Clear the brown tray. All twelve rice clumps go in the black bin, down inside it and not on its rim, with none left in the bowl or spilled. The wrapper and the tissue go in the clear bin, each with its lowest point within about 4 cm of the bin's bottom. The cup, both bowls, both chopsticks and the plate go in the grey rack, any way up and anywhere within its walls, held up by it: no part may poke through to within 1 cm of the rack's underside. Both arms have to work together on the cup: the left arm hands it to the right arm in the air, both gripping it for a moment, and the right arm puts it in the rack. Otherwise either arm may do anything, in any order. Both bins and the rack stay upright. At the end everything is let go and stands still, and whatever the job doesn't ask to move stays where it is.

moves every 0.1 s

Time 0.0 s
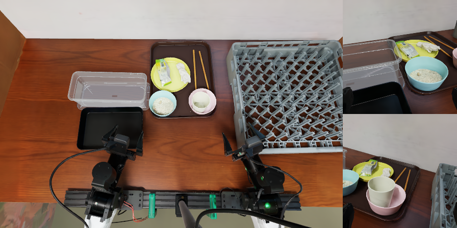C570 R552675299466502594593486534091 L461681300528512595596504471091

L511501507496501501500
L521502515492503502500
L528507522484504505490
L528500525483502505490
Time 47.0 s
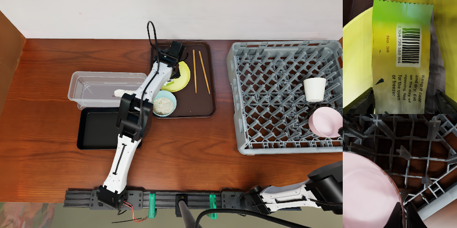C570 R655690299511588545578521441004 L491719378492591540598499521048

L499500501500500501460
L499500501500500501460
L499501500500500501460
L499502500500500501460
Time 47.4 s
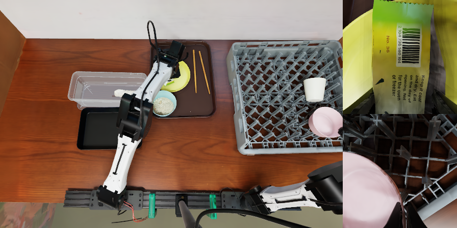C570 R655690299511588545578521441004 L491719378492591541598499521045

L499502500500499501460
L500497503501499501490
L501491506503499500490
L502485507504500499490
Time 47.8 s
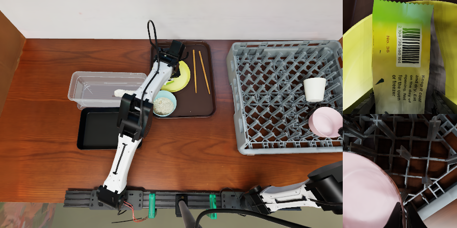C570 R655690299511588545578521441004 L491718379491591541598500521045

L502481506504500499490
L502480504501500500490
L501480502498500500490
L501487503
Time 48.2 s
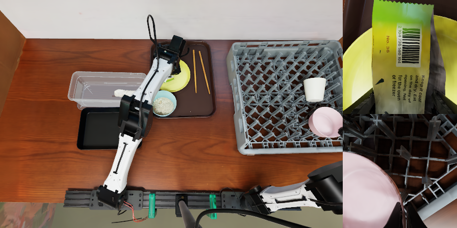C570 R655690299511588545578521441004 L492713380491591541598501521045

L501497503
hold
hold
hold
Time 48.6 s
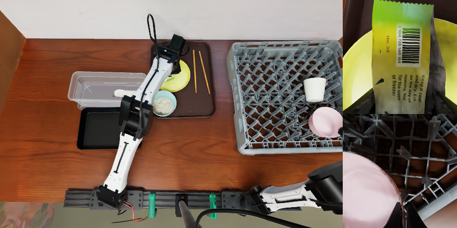C570 R655690299511588545578521441004 L491713380490591540598501522045

hold
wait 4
R500500500500500500526
R500500500500500500526
R500500500500500500517
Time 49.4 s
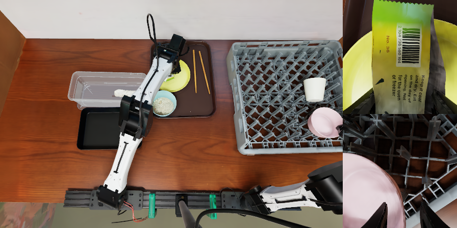C570 R655690299511588545578521441029 L492713380491591540598500522045

hold
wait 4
R498488494
R497476487
R489464493501499499500
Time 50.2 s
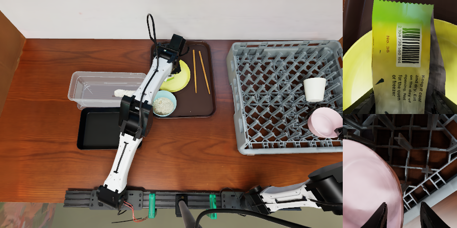C570 R653690296507590543576523439029 L492713380491591540598500521045

R486450505503497494500
R490454510504496493500
R482463517504495493500 L499490499500498500490
R473474522503495495500 L499480499500496499490
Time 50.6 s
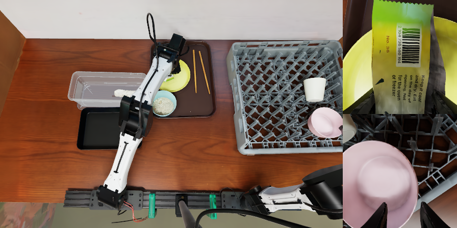C570 R649680298510589545579521442029 L491711379491592539598501522045

R463478526502494496500 L499473502502494498490
R470484518501497498500 L499482503502494498490
R472489516501498498507 L495484501503491497490
R470493518500498498507 L491483499503487496490
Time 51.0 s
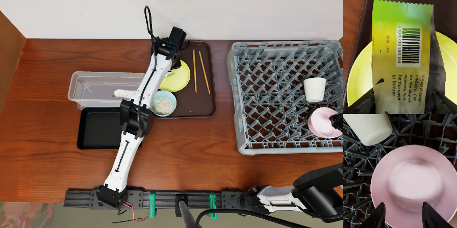C570 R639676305509587548583520448034 L491703380491591541597498526045

R463493522500496497500 L487476496503484495490
R470492518500498497500 L488472497504486496490
R471493516501498497500 L485462499507485495490
R470495518500498497500 L481456497507483495490
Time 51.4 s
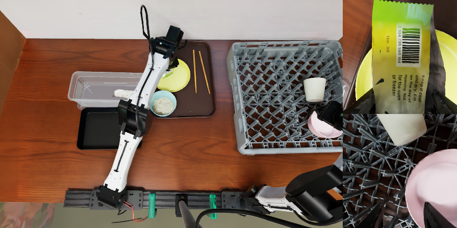C570 R629675313508587549587518454036 L488700378489592538593495538045

R464497521500497497500 L475452494506481494490
R472496517 L479457496507484495490
R473496515501499498507 L477459497507484495490
R471497518501499497507 L474461492505484495490
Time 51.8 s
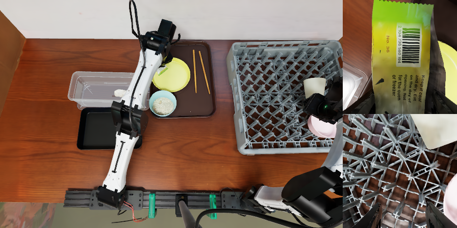C570 R619676320506586550590517459041 L481692377488591539586490551045

R465498521501498497500 L469465488503482496490
R472497516500499497500 L474472489502485496490
R473498515500499497500 L474476488501485496490
R472498518501499497500 L472479485499484496490
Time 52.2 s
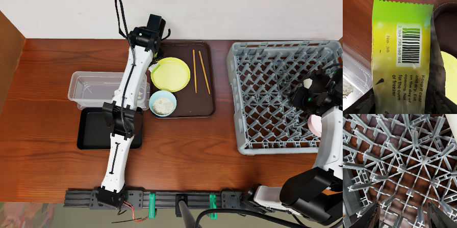C570 R608676327505586551592516465042 L472686374485592535577488563045

R466500522501498497500 L468479483499483496490
R474500516 L475478489501486496490
R475504516499500497506 L475477489502486495490
R474506518499499497506 L474478488501485495490
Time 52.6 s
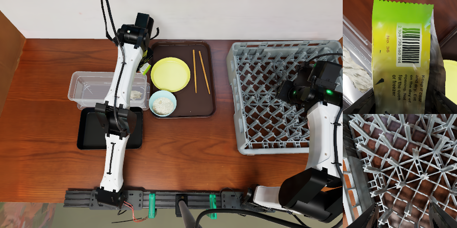C570 R598675334504584553594514470047 L462684371483594529567490574045

R468509523499497497500 L470480485500483495490
R476509518 L476481489502486496490
R476508519499499498500 L476483490503486495490
R474505523500499497500 L475484486502486495490
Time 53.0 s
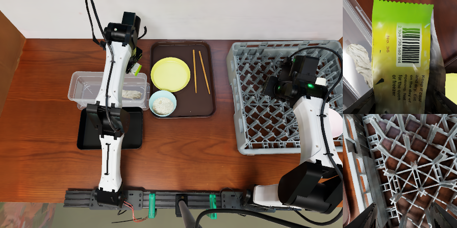C570 R588679340502585552596513476048 L452683367482595524556490583045

R468505527501498497500 L470485484501484495490
R476500524502499497500 L475488487501486496490
R477498525503499496507 L475491487500486496490
R474497528503499496507 L475494484499485496490
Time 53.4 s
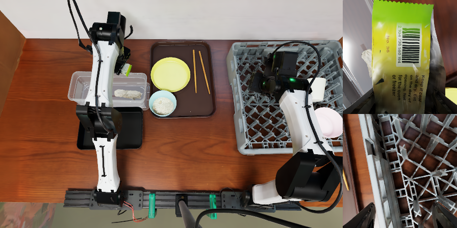C570 R578682346501585552598511481053 L443682365482596520543489590045

R468500531503497496500 L471494482499484495490
R475500525502498497500 L476492484500486496490
R476500525503499497500 L476493484500486496490
R474499528503499497500 L476496483499485496490
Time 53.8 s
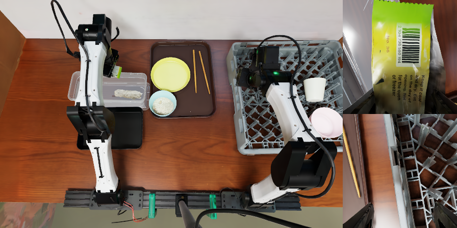C570 R569685353499585553599509486054 L433683361483597515529491595045

R467501532503497496500 L472498482499484496490
R474501526503498497500 L477497485500486497490
R474502525503498497507 L480499485499488497490
R473502527503498497507 L482500487499489497490
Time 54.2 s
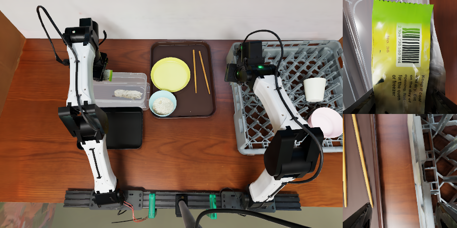C570 R560688361498585553599507492059 L424686357484598509516494598045

R467504531504497496500 L480503486498488497490
R473504525503498497500 L483503488499490497490
R473505524503498497500 L491512490497493498490
R472505527504498497500 L498519492495496498490
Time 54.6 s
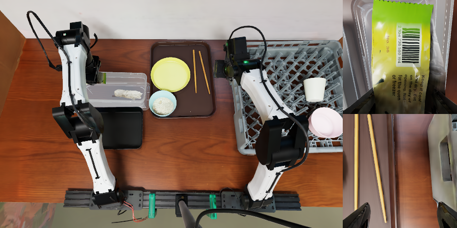C570 R551692368497584554600505498061 L418689355486599505508496600045

R467508530504497497500 L501523495495497498490
R472507523502498497500 L501522496495497498490
R474510523502498497506 L501532496495497498490
R475510523503498497506 L501538495496497499490
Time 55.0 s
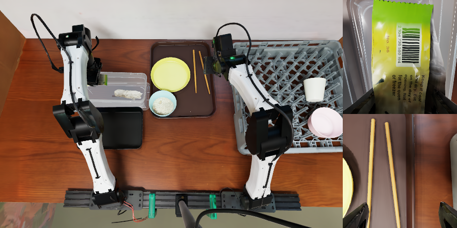C570 R542696375495584555600504503065 L418694355487599503507497600045

R475512521503498497500 L501539493496498499490
R477512519502498497500 L501530492496498499490
R482506516502499497500 L501517493
R487505513503499498500 L501513495
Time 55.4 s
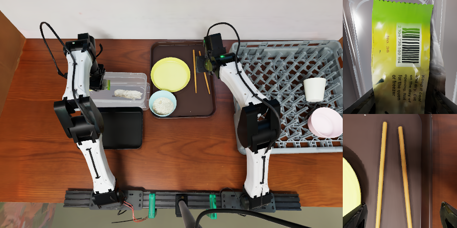C570 R536701380495583555600503506066 L418704355487599501507500600045

R490506509502500498500 L501513494
R491508508502500498500 L501512494
R491509508502500497500 L501511494
R491507508502500498500 L501509495
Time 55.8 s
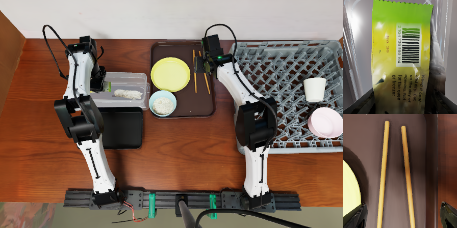C570 R534704381495583555600502506066 L418707355487599501507500600045

R491506508 L501508495
R491505508 L502509494
R491504508502500498500 L502509494
R492501507502500498500 L502507494
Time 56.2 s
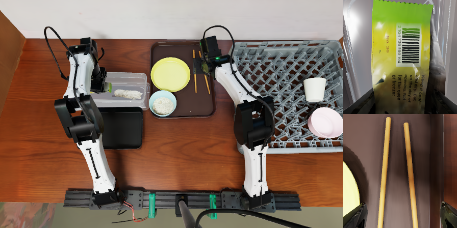C570 R533707381495584554600502507066 L418709355487599501507500600045

R493499507503500498500 L502504495
R494497507503500498500 L502503495
R494497506503500498500 L501503495
R494498505 L501503495
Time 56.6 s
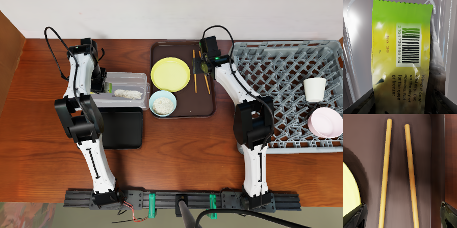C570 R533707382495583555600502507066 L418710354487599500507501600045

R495498505 L502503495
R495498504 L501500496
R498499503 L501498498
R500499502 L501496500
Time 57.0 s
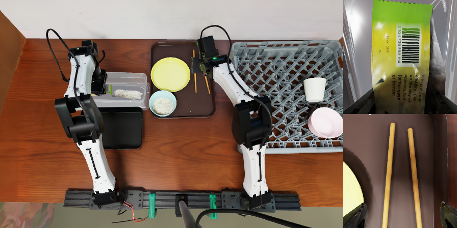C570 R532706383496582556600500507066 L418711353488599498506503600045

L500495501
L500494501
L500494501
L500495501
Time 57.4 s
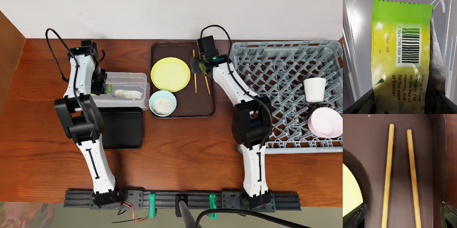C570 R532706383496582557600500507066 L418710353488599499505502600045

L500498500
hold
hold
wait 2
L500501500500500500521
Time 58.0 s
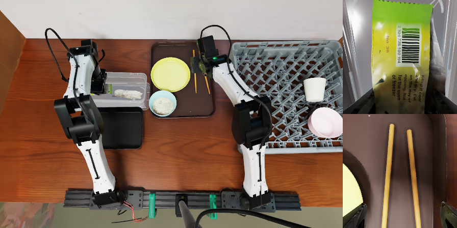C570 R532706383496582557600500507066 L418710353488599499505501600045

L500500500500500500521
L500500500500500500518
hold
hold
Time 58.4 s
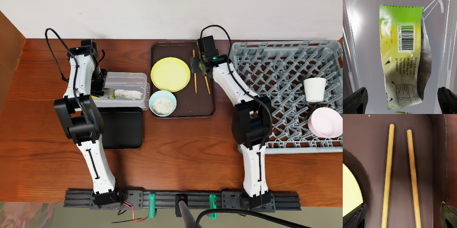C570 R532706383496582557600500507066 L418710353488599500505501600064

hold
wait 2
L500485500
L500470500
L499469504
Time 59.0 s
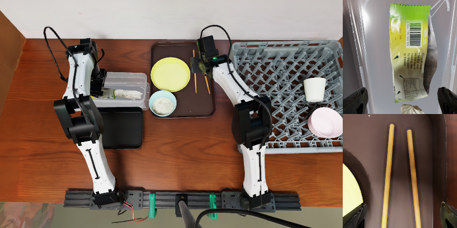C570 R532706383496582557600500507066 L418706352488599497505503600064

L497464508505500501500
L497462504
L497469505
L488475497503500501500
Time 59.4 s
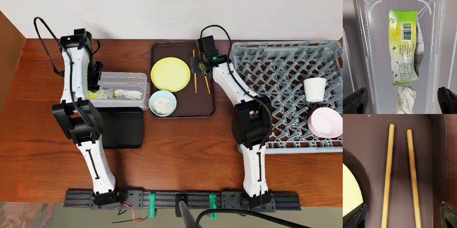C570 R532706383496582557600500507066 L418695352488599500505501600064

L481482482
L479482479
L478482474
L478487471500504500500
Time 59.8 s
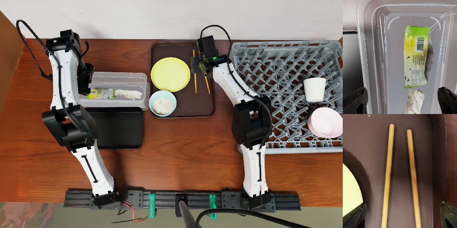C570 R532706383496582557600500507066 L411689345487599500502500600064

L475491467499504500500
L480493476499504500500
L480494476499504500500
L479495474499504500500
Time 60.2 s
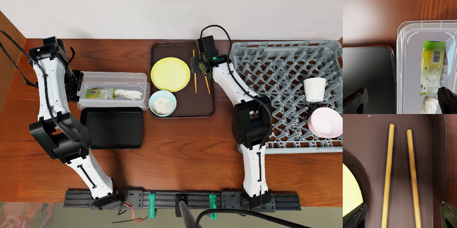C570 R532706383496582557600500507066 L404686336487599500503500600064

L476494468499504499500
L479494476500504500500
L480494476500505500500
L479496474499505500500
